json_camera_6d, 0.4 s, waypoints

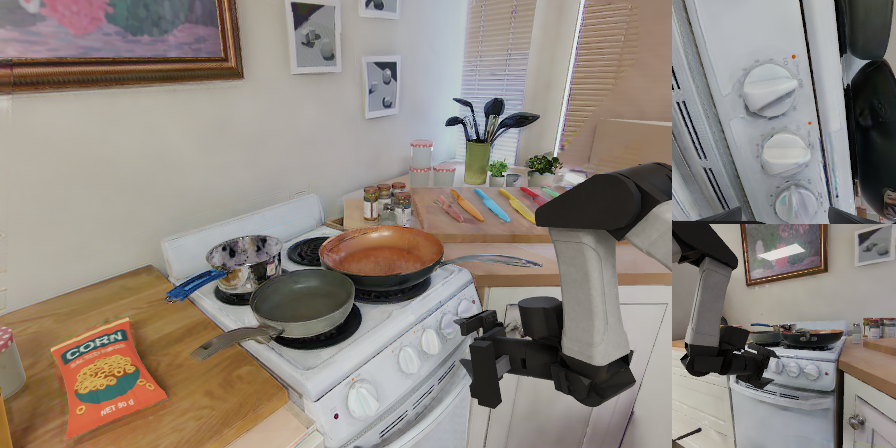R 246 226 739, -67 12 74, -15 -99 3, 74. Camera 438, -7 -94 -34
{"arm": {"position": [0.246, 0.226, 0.739], "rotation": [-0.732, 0.084, -0.676, -0.145, -0.989, 0.034], "gripper": 0.074}}

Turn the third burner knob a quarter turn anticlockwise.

{"arm": {"position": [0.250, 0.218, 0.740], "rotation": [-0.584, -0.710, -0.394, 0.488, -0.695, 0.529], "gripper": 0.052}}
